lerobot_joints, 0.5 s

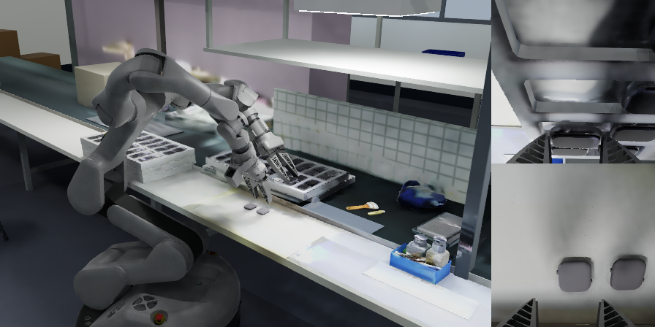R joints 87 -33 -144 -120 -69 26 -8, 456 -3 68, 17 44 -88, -91 40 3, 51. L joints -8 74 55 -144 57 -36 -58, 530 95 121, 69 -30 -66, 40 92 0, 43. Camera 974 -1606 810, -32 88 -34, 94 34 0
{"right_j1.pos": 87.4, "right_j2.pos": -33.3, "right_j3.pos": -144.3, "right_j4.pos": -120.0, "right_j5.pos": -69.1, "right_j6.pos": 26.2, "right_j7.pos": -7.6, "right_grip.pos": 43, "left_j1.pos": -8.1, "left_j2.pos": 74.2, "left_j3.pos": 54.8, "left_j4.pos": -143.7, "left_j5.pos": 56.9, "left_j6.pos": -36.3, "left_j7.pos": -57.7, "left_grip.pos": 36}

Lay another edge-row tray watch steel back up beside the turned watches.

{"right_j1.pos": 85.4, "right_j2.pos": -49.4, "right_j3.pos": -150.7, "right_j4.pos": -121.5, "right_j5.pos": -76.9, "right_j6.pos": 14.7, "right_j7.pos": -13.4, "right_grip.pos": 44, "left_j1.pos": -7.2, "left_j2.pos": 74.9, "left_j3.pos": 48.0, "left_j4.pos": -134.7, "left_j5.pos": 38.9, "left_j6.pos": -33.4, "left_j7.pos": -54.3, "left_grip.pos": 32}
